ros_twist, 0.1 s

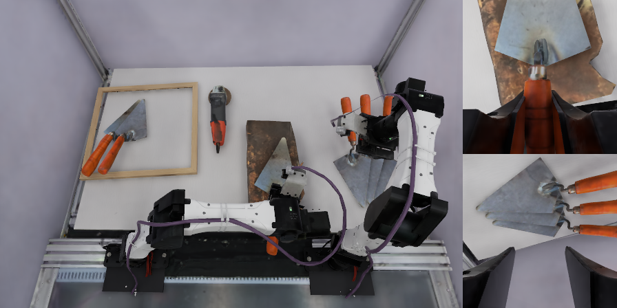R 285 -397 206, 21 16 -97, 97 -18 18, 61. L 134 -116 132, 74 -2 -67, -17 -97 -15, 27. Camera -142 -19 964, 46 4 -88, 2 -100 -3

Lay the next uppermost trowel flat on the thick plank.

right_twist: {linear: {x: 0.005, y: 0.000, z: 0.000}, angular: {x: 0.00, y: 0.00, z: 0.00}}
right_gripper: {position: 0.060}
left_twist: {linear: {x: 0.000, y: 0.005, z: -0.034}, angular: {x: 0.04, y: 0.14, z: 0.02}}
left_gripper: {position: 0.000}
